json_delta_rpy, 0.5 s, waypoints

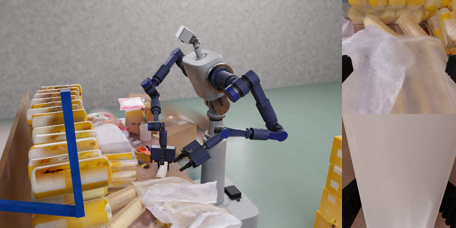R 373 112 25, 0 0 -100, 88 -47 0, 50. L 396 427 223, 88 0 -47, 1 -100 1, 82. Base. Head -11 60. Camera 877 1660 975, -32 -88 -34, -94 34 0

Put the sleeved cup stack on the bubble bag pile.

{"right": {"position": {"x": -1.1, "y": -10.7, "z": 44.0}, "rotation": {"roll": -0.1, "pitch": 0.0, "yaw": 0.4}, "grip": 0.10}, "left": {"position": {"x": 0.0, "y": 0.0, "z": -0.1}, "rotation": {"roll": 0.0, "pitch": 0.0, "yaw": 0.1}}, "base": {"forward": -0.1, "left": -0.2, "turn_left": 0.0}, "head": {"pan": 0.2, "tilt": -0.1}}
